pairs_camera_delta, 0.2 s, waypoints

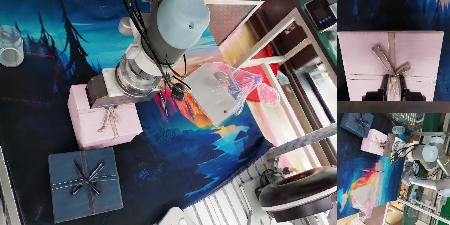R -144 -17 710, -46 35 82, 84 -15 53, 14. Camera 761, 39 -39 -83

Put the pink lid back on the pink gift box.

position x=-3 y=+0 z=+2 rotation rx=-0.8 ry=+2.0 rz=-1.3 grip=-14
